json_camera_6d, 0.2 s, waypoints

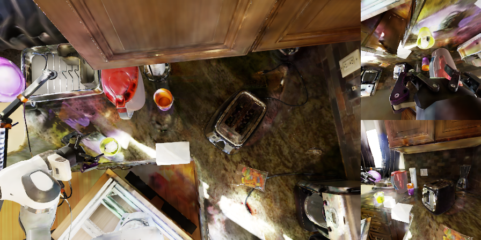R -314 93 1008, 54 -26 80, -59 -80 14, 88. Camera 1211, 0 -19 -98
{"arm": {"position": [-0.314, 0.093, 1.008], "rotation": [-0.603, 0.546, 0.582, -0.589, -0.797, 0.137], "gripper": 0.088}}

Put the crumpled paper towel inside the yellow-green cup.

{"arm": {"position": [-0.309, 0.101, 1.007], "rotation": [-0.613, 0.551, 0.566, -0.580, -0.800, 0.151], "gripper": 0.088}}
